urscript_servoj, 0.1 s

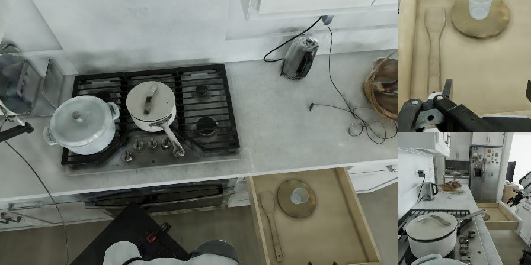R joints -41 40 -24 -87 59 102 54, 483 -483 -12, 53 46 -71, 64 -77 -3, 88. Camera 195 -135 1050, 35 29 -89, 64 -77 0
servoj([-0.7147, 0.6918, -0.4117, -1.5247, 1.0263, 1.7719, 0.9458])
rq_move(0)

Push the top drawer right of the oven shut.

servoj([-0.8008, 0.7821, -0.4055, -1.3813, 1.0109, 1.6813, 0.8882])
